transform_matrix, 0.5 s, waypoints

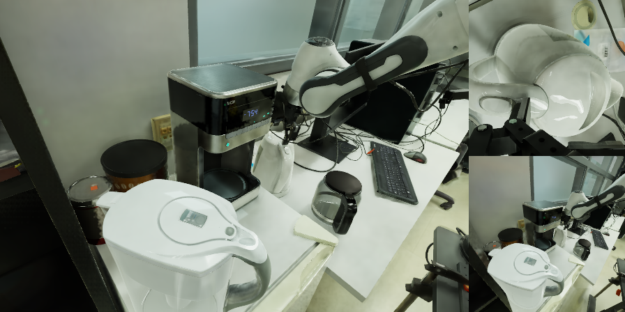R 736 -215 249, 25 -19 -95, 75 -58 31, 87. Camera 432 517 653, 46 -69 -55, -80 -59 7
matrix: 0.608 0.754 0.247 0.736 0.794 -0.577 -0.194 -0.215 -0.004 0.314 -0.949 0.249; gripper: 0.087

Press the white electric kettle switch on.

matrix: 0.583 0.774 0.247 0.719 0.813 -0.553 -0.185 -0.202 -0.007 0.308 -0.951 0.261; gripper: 0.088
